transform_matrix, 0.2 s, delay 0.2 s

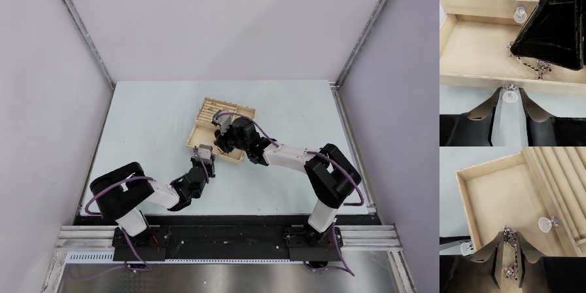R 341 35 117, 53 71 -47, 80 -60 1, 15. L 285 61 92, 95 -27 -17, -27 -96 6, 18. Camera -181 14 952, 51 1 -86, 0 -100 -1
right matrix: 0.275 0.802 0.530 0.341 0.378 -0.597 0.708 0.035 0.884 0.006 -0.467 0.117; gripper: 0.015
left matrix: 0.180 -0.267 0.947 0.285 0.007 -0.962 -0.273 0.061 0.984 0.056 -0.171 0.092; gripper: 0.018

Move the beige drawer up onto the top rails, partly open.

right matrix: 0.278 0.796 0.538 0.345 0.367 -0.606 0.706 0.055 0.888 0.001 -0.460 0.110
left matrix: 0.181 -0.268 0.946 0.285 0.006 -0.962 -0.273 0.062 0.984 0.055 -0.172 0.091; gripper: 0.000
